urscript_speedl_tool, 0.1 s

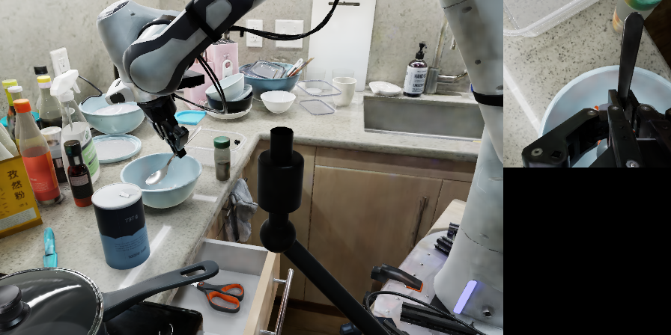R -172 412 838, 22 94 24, 70 2 -71, 10. Camera 523, 0 48 88, 100 0 0

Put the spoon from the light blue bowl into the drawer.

speedl(in_tool([0.002, 0.170, -0.156, -0.19, 0.12, 0.39]), a=5)
rq_move(254)
